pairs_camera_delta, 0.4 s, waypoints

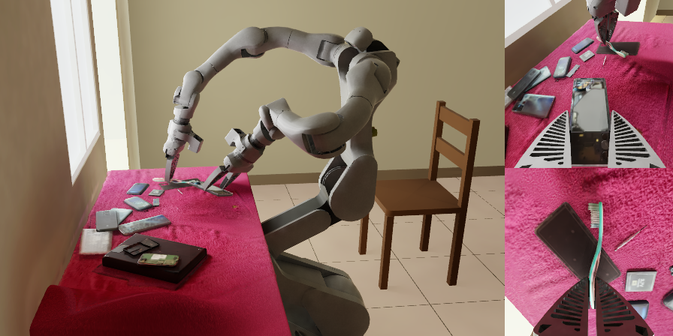R -327 39 2162, -27 88 39, -24 33 -91, 9. L -128 61 1895, -59 60 53, 67 1 74, 70. Camera 808, 0 -94 -34

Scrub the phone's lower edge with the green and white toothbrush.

R: position x=+6 y=-21 z=-5 rotation rx=-3.0 ry=+12.4 rz=+3.7 grip=-9 | L: position x=+0 y=+0 z=+0 grip=-40
